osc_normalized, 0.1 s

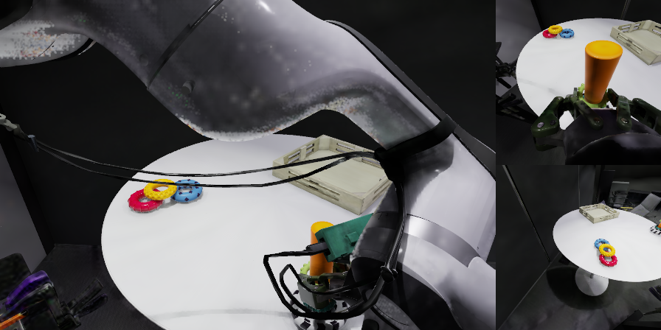R 547 -280 97, 26 77 -58, 94 -34 -3, 66. Camera 187 -481 528, 61 63 -48, 72 -69 -1

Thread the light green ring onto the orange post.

[-0.003, 0.002, -0.017, 0.004, 0.004, 0.000, 0.42]
